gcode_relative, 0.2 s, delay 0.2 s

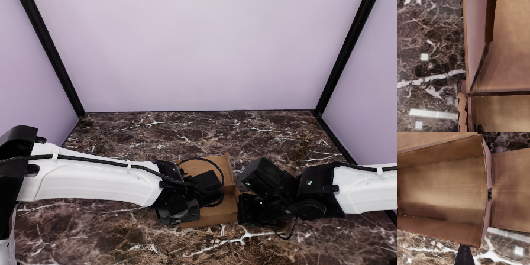R 184 -105 54, 29 39 -88, 7 -92 -38, 0. L 216 61 26, 41 5 -91, 10 -100 -1, 12. Camera -87 1 580, 76 0 -65, 0 -100 -1

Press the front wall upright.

T1 G91 G1 X-1.0 Y-1.5 Z-1.5 A1.9 B0.3 C0.3 S0.0
T2 G91 G1 X0.9 Y1.1 Z0.4 A2.5 B0.0 C0.1 S12.8
